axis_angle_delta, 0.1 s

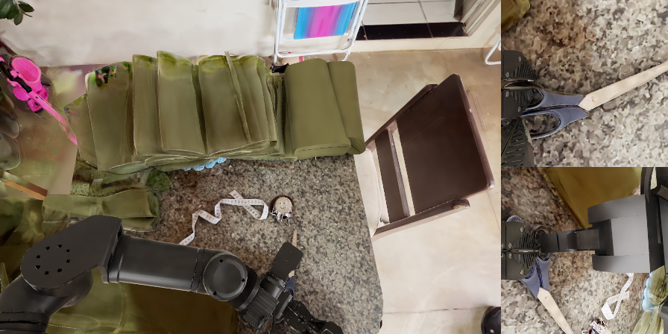R 207 -183 41, 53 51 -67, 69 -72 0, 0. L 237 -135 14, 0 0 -100, -63 -78 0, 8. Camera 253 -93 868, 37 -2 -93, -6 -100 0

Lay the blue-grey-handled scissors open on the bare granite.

right position: 0.1 0.1 -1.2; rotation: -0.05 -0.03 -1.00 0.4
left position: 0.0 0.0 0.0; gripper: 0.0
